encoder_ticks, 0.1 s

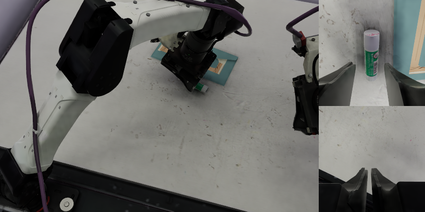R joints 25 66 62 -57 -4 -5, 228 -195 170, 44 26 -86, 51 -86 0, 5. L joints -38 136 118 -75 -14 -111, 374 28 31, 12 22 -97, 95 -31 5, 42. Camera -120 -10 702, 50 13 -86, 26 -97 0
2328,2794,2754,1396,2007,1986,5,1618,3592,3388,1196,1891,789,42

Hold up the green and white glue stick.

2328,2794,2754,1396,2007,1986,5,1618,3598,3380,1215,1889,804,41
